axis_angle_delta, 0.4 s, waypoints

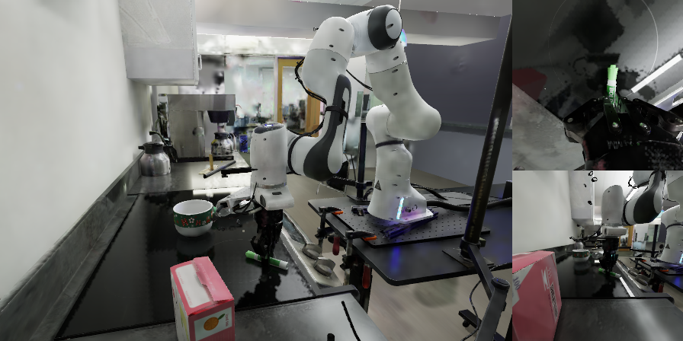R 507 196 11, 1 0 -100, -66 -75 0, 18. Camera 669 810 418, -20 -95 -25, -98 21 0

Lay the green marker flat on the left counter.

position: 0.0 0.0 4.9; rotation: -0.07 0.99 0.07 0.2; gripper: 0.0
